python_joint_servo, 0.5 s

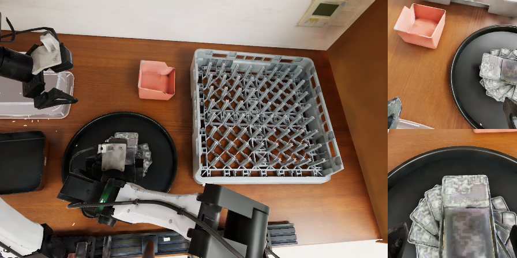R joints 72 110 68 -26 46 64, 239 100 94, 76 3 -65, 0 -100 -5, 93. L joints 11 108 105 -81 41 84, 385 208 241, 19 -63 -75, -97 -25 -3, 93. Camera 48 -12 760, 39 -15 -91, -3 -99 15
right.servo_j([1.257, 1.922, 1.180, -0.459, 0.809, 1.109])
right.gripper.move(0.093)
left.servo_j([0.195, 1.881, 1.834, -1.413, 0.715, 1.459])
left.gripper.move(0.093)

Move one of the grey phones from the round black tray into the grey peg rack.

right.servo_j([1.224, 1.943, 1.132, -0.384, 0.769, 1.049])
